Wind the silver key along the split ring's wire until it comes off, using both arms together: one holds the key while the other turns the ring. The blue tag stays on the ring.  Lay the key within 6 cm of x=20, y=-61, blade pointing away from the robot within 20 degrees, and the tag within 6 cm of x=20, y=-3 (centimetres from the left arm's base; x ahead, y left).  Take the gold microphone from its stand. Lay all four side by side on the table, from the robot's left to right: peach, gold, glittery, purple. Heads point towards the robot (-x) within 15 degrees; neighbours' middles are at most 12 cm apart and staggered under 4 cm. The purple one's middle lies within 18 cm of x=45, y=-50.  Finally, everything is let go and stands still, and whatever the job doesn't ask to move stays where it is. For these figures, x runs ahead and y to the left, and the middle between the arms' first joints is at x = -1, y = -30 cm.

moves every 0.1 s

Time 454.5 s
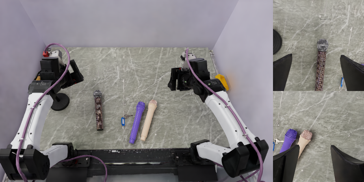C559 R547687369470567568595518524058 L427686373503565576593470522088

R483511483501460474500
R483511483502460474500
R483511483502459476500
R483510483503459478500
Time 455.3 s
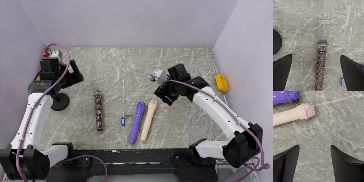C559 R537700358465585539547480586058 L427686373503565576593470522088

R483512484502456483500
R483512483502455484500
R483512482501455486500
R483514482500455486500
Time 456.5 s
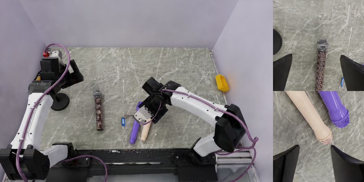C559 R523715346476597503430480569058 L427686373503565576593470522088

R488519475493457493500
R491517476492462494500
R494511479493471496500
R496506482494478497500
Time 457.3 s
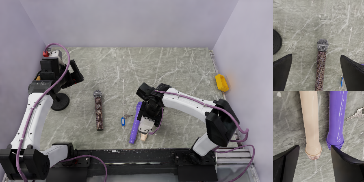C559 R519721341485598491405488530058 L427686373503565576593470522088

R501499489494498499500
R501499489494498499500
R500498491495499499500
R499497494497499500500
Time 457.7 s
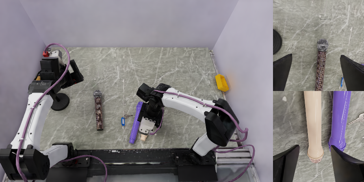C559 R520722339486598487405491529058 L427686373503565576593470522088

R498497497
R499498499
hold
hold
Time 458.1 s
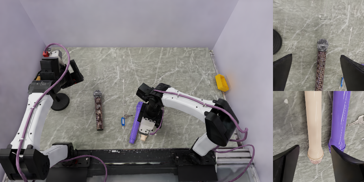C559 R519721338486598485405491528058 L427686373503565576593470522088

R499499502
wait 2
R499506501
R499512502
R498528502
R499544501
R501552500
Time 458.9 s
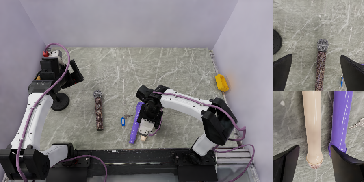C559 R519728338487598485405491528058 L427686373503565576593470522088

R499548501
R496534504
R495525504503500502500
R497516503
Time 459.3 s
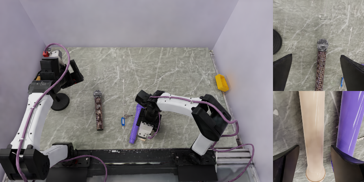C559 R518737339486598485404491528058 L427686373503565576593470522088

R500512501
R503509500
R505509498
R506509497
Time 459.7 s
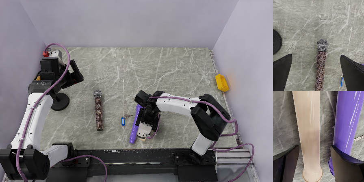C559 R517737340485598486405489528058 L427686373503565576593470522088

R506509497
R505508498500501499460
R503504500500501499460
R501502501500500500470
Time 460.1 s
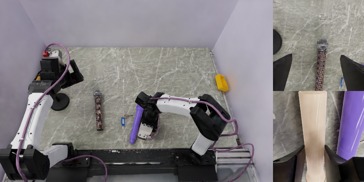C559 R518739339486598486404490528033 L427686373503565576593470522088

R501501501500500500484
R501501501500500500484
R501501501500501500484
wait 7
R501494500
R501487500
R499467501500502500490
R498448502500503500490
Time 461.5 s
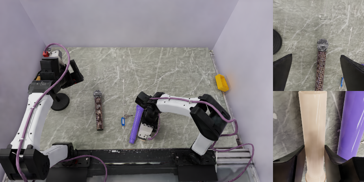C559 R519739338486598485404491528033 L427686373503565576593470522088

R493438511500514500490
R488436519500525501490
R488451524498539499490
R490467526495548498490
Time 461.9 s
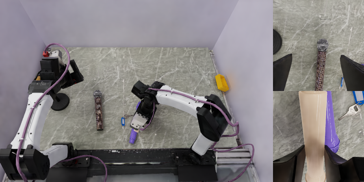C559 R513723345482598489413489547033 L427686373503565576593470522088

R493481525493550497490
R493486523493548497490
R492483523494545499490
R489480524495543501490
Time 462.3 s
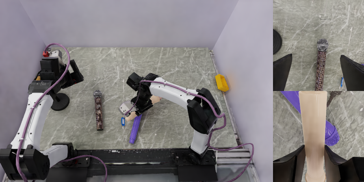C559 R510722352480598491440496580033 L427686373503565576593470522088

R486480530494550502490
R484481534493556503490
R480482538491563504490
R478483539490566504490
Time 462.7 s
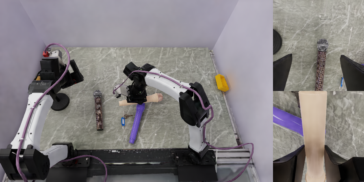C559 R504720363476597496487501599033 L427686373503565576593470522088

R478484537489567505490
R477485536488567506490
R481487531489562506490
R482487529490556506490
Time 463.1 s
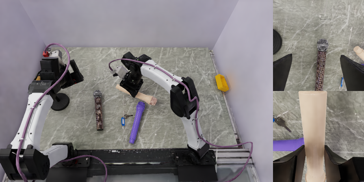C559 R498721374472596501545512588033 L427686373503565576593470522088

R484487525492549506490
R485487523493543506490
R484488527493546507490
R482489533492550508490
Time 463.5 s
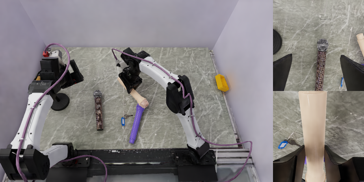C559 R493722380470595505577521561033 L427686373503565576593470522088

R481491536492552510490
R482493537491553510490
R485503530493543509490
R485510527497534508490
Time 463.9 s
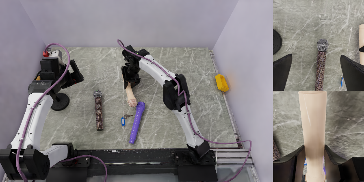C559 R490727387469595508594529519033 L427686373503565576593470522088

R488516520501522507490
R492521516503513505490
R494517514504508504490
R493509517506505504490
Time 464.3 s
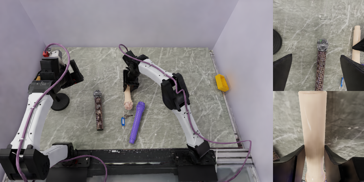C559 R489736387470595508595530506033 L427686373503565576593470522088

R493503517507503504490
R495501516506503504490
R497498513505502503490
R498496511505502502490
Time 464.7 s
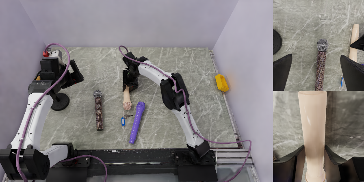C559 R488739389468594511595532506033 L427686373503565576593470522088

R499495510504502502490
R499494509503502501490
R500493509503502501517
R500493509503502501517
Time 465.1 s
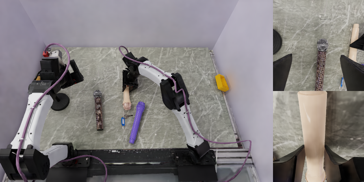C559 R487739389467594512594532506033 L427686373503565576593470522088

R500493509503502501515
R500493508503502501500
R499493507503501501500
R498493505
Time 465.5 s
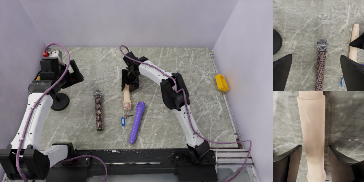C559 R488739391467594513595532504049 L427686373503565576593470522088

R498494504
R498494503
R498494502
R498494502
R498494502
R498494502
R499495501
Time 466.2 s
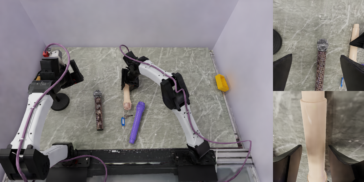C559 R487738392467593515594533505049 L427686373503565576593470522088

R500497500
R500498499
R500498499
R500498499
R500498499
R500498499
R500498499
R500498499
R500498499
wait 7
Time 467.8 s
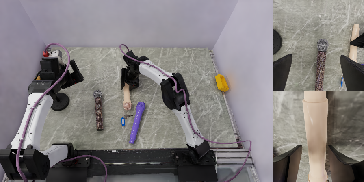C559 R487738392466593515594533505049 L427686373503565576593470522088

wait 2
R501502499
R501502499
R500495499 L502504500497501500492
R500488499 L505508499494502500492
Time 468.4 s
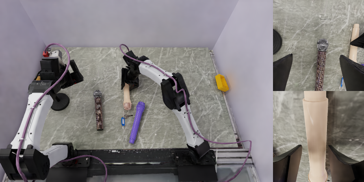C559 R487737392467593515594533505049 L427686373503565576593470522083

R501469499 L512519498484504500487
R501450501501499500500 L518528497477506500492
R512444499506493499500 L528539495466509500487
R525446496510487498500 L533549490458511501492
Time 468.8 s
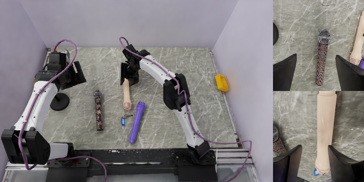C559 R487724392465592517594534508049 L432696374506581558594476523069

R544460490515479494500 L535554485453511502487
R557474490519474490500 L535556481451511504492
R563487494522470487506 L532549476454510504493
R560490500526467487506 L528541476458508504500
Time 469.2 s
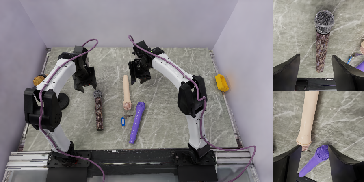C559 R504712386468592524591524533052 L443714374506599516598491519058

R556490505527465486507 L522530476465506504500
R555488506528465484500 L519521478470505504500
R554485508528465482500 L514512479477503503500
R555486507527466481500 L511505481482502502500
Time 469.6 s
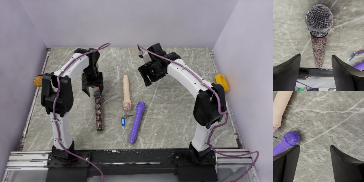C559 R520706383470589534580503560057 L447722373503600493599499515057

R555487506526467479500 L507499482487501501500
R555488506525468477500 L505496486491500500500
R555488506523468475500 L504496487493500500500
R555487506522469473500 L504496488494500500500
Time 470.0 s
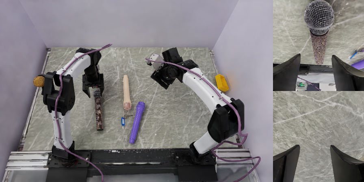C559 R540699381476584548554470579057 L448723371501599487599501514057

R555487506521469471500 L505497489494500500500
R555488505520470470500 L505497489494500500500
R555488505518470468500 L504497491495500500500
R555487505517471466500 L503499493496500499500
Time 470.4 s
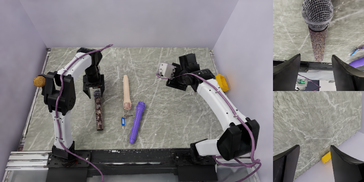C559 R558692379484579559521444580057 L449722369501599483599501514057

R551488505514473467500 L501499496
R546490505512474467500
R538494506509478471500
R530498507507481475500 L499501502
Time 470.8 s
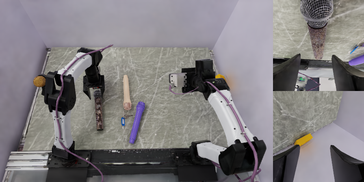C559 R573685377493574567488433573057 L449722368502598481599501514057

R520502509504485481500 L499501502
R512504510502488486500 L499501502
R505507510501491492500 L499500502
R501510510500494496500 L499500502
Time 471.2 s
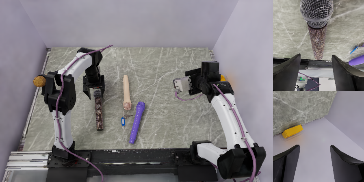C559 R578683377497572569472433569057 L449722368502598481599501514057

R499511509499496498500
R497511510499497500500
R497511509
R497511509
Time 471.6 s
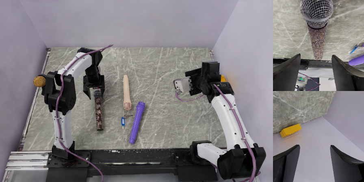C559 R579683377497572569469433568057 L449722368502598481599501514057

R497511508
R498510507
R498507504
R499503502
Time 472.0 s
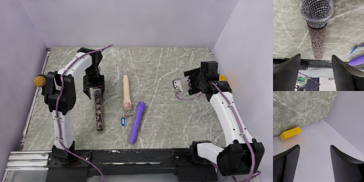C559 R578686379496573568469434568057 L449722368502598481599501514057

hold
hold
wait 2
L500507498
L501513496
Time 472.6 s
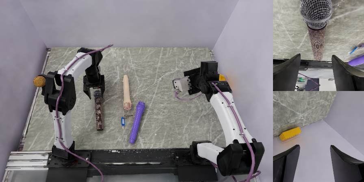C559 R578686379495573569469434568057 L450723369502598482599500514057

L501528493
L501540490499499501500
L501542492
L502539497
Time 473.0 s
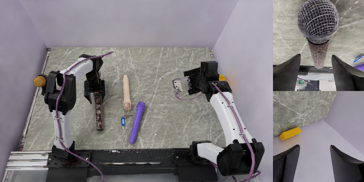C559 R578686379495573569469434568057 L449732366502598481599501514057

L503531501
L503525500
L502516498
L502510496
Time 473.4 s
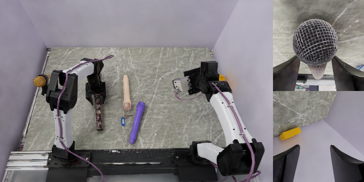C559 R578686379495573569469434568057 L449738368503599483599500515057

L501507494
L501505493
L500505492
L500505491
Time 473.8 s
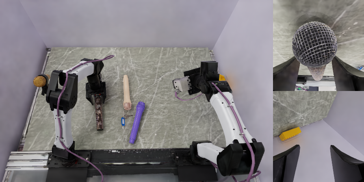C559 R578686379495573569469434568057 L450739368503599484599500515057

L500504492498500501460
L501503495498500501460
L501501498500500501470
L500500499500500500478
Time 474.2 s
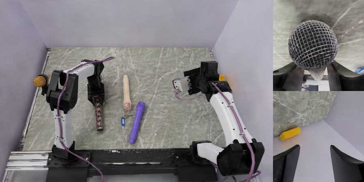C559 R578686379495573569469434568057 L450740366502598482599501515038

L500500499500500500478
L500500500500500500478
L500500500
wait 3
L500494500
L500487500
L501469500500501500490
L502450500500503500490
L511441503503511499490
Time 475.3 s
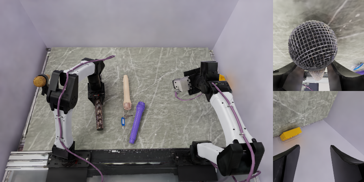C559 R578686379495573568469434568057 L451736366502598481599501514038

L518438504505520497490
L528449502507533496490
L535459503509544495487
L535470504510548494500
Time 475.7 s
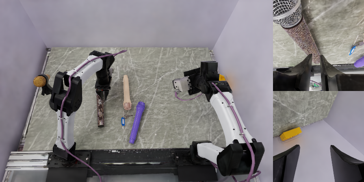C559 R578686379495573568469434568057 L462725368501599487599497485016

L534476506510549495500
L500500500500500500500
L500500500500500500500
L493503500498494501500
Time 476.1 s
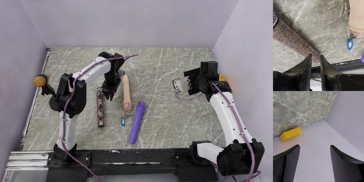C559 R578686379495573568469434568057 L467723366501599489594495467016

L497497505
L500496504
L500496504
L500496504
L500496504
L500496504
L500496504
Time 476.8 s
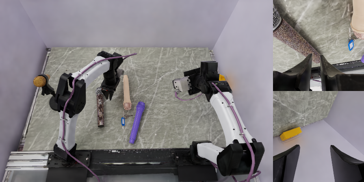C559 R578686379495573568469434569057 L467723367501599490595495468016

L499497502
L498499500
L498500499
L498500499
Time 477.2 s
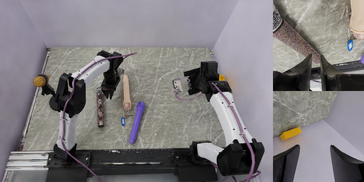C559 R578686379495573568469434569057 L467723368502600491595495468016

L494500500499497501514
L490501502498494501514
L480502505497486502525
L472503508495478503515
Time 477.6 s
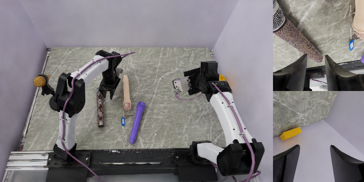C559 R578686379495573568469434569057 L465722368502599489596496472038

L465503510494471504525
L464504510493468505515
L472507507494472505520
L479510504495477504510
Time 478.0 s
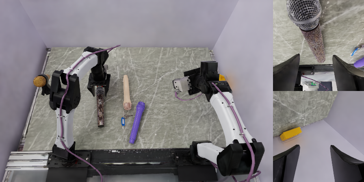C559 R578686379495573568469434569057 L454724372501599485600498498060

L489522501496485503500
L496533499497491502500
L500541497498495501493
L501544498499496501493
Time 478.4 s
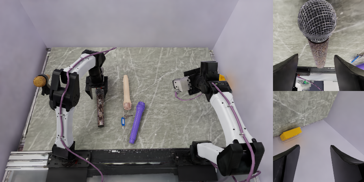C559 R578686379495573568469434569057 L451730372501598481600501508066

L501535502501497500495
L502526505502497500500
L502517504502497500500
L501511502502497500500
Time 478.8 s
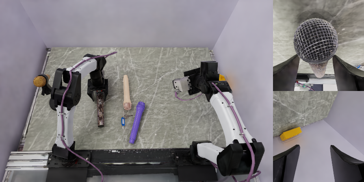C559 R578686379495573568469434569057 L451737373501598482600500509061

L500509499
L500507498
L500506498
L500505498
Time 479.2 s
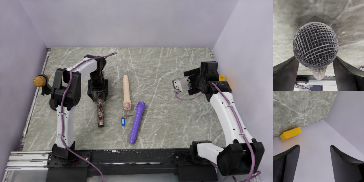C559 R578686379495573568469434569057 L451739373501598482600500510061

L500504498500498501460
L500501499500499500460
L500500501500499500463
L500500501500500500475
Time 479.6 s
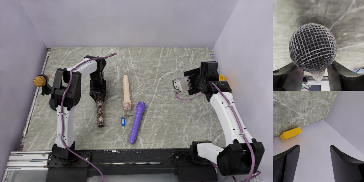C559 R578686379495573568469434569057 L451740372501598482599501511039

L500500500500500500474
L500500500500500500474
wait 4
L500493500
L500486500
L502467501500502500490
L503448501501503500490
L512440502503513498490
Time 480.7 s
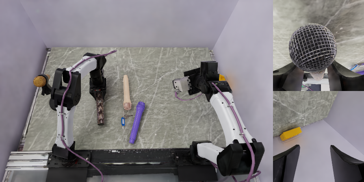C559 R578686379495573568469434569057 L452735374502599483599500511039

L520442498504523497490
L532452494505536496490
L540462493507546495490
L541470495508550495490
